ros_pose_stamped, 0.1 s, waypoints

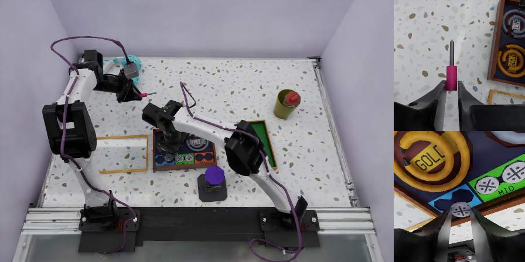R 229 113 45, 5 0 -100, -50 -87 -2, 29. L 429 227 145, 23 -83 -51, -96 -27 2, 14. Camera -170 24 964, 48 -1 -88, 0 -100 1
right_pose: {position: {x: 0.2292, y: 0.1133, z: 0.0453}, orientation: {x: -0.966, y: 0.258, z: -0.024, w: 0.005}}
right_gripper: {position: 0.0286}
left_pose: {position: {x: 0.4289, y: 0.2267, z: 0.1446}, orientation: {x: 0.697, y: -0.520, z: 0.389, w: 0.304}}
left_gripper: {position: 0.0137}

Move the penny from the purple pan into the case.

right_pose: {position: {x: 0.2273, y: 0.1132, z: 0.0397}, orientation: {x: -0.966, y: 0.258, z: -0.017, w: 0.002}}
right_gripper: {position: 0.0000}
left_pose: {position: {x: 0.4285, y: 0.2264, z: 0.1452}, orientation: {x: 0.697, y: -0.522, z: 0.387, w: 0.304}}
left_gripper: {position: 0.0000}
